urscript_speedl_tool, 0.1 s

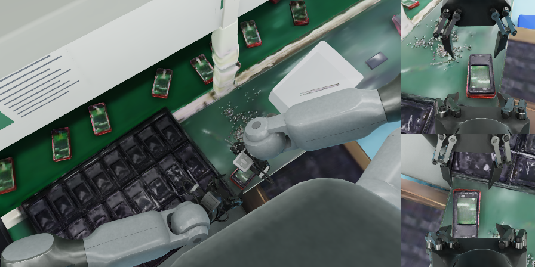R 151 1015 266, 2 100 6, -77 -2 63, 86. L 105 1041 204, 47 71 52, 75 0 -67, 74. Camera 1080, 0 94 34, 100 0 0

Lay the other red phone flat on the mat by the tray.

speedl(in_tool([-0.012, 0.134, 0.001, -0.09, -0.16, -0.24]), a=5) # right
rq_move(9) # right
speedl(in_tool([-0.058, -0.079, -0.101, 0.20, 0.00, -0.16]), a=5) # left
rq_move(38) # left
